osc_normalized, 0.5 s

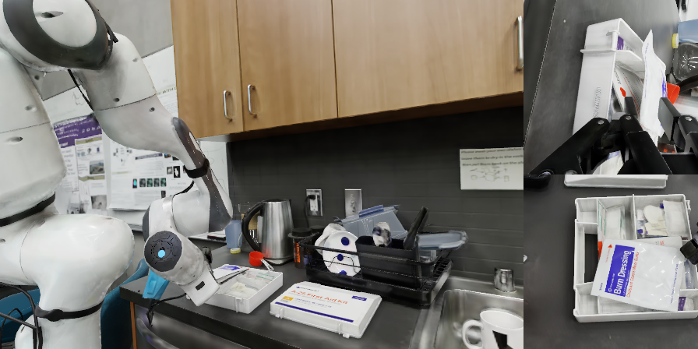R 392 80 73, 73 47 -49, 48 15 86, 29. Camera -178 -549 382, 81 59 -3, 59 -81 -6

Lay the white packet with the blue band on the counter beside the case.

[0.077, 0.054, -0.017, 0.000, 0.000, 0.000, 0.35]
